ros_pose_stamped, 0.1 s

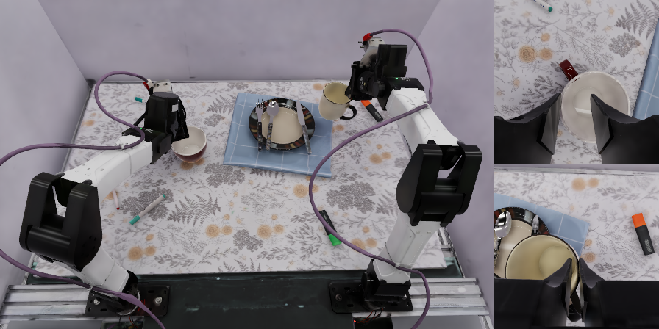R 541 -305 181, 79 12 -59, 10 -99 -7, 8. L 448 212 128, 81 10 -58, 16 -98 7, 37. Camera -101 15 831, 52 -2 -86, -2 -100 1
right_pose: {position: {x: 0.5409, y: -0.3050, z: 0.1815}, orientation: {x: -0.892, y: -0.028, z: -0.447, w: 0.055}}
right_gripper: {position: 0.0078}
left_pose: {position: {x: 0.4482, y: 0.2124, z: 0.1278}, orientation: {x: -0.885, y: -0.088, z: -0.456, w: 0.009}}
left_gripper: {position: 0.0366}

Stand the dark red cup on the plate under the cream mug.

right_pose: {position: {x: 0.5409, y: -0.3049, z: 0.1813}, orientation: {x: -0.892, y: -0.028, z: -0.447, w: 0.055}}
right_gripper: {position: 0.0000}
left_pose: {position: {x: 0.4488, y: 0.2246, z: 0.1381}, orientation: {x: -0.878, y: -0.084, z: -0.471, w: -0.002}}
left_gripper: {position: 0.0371}
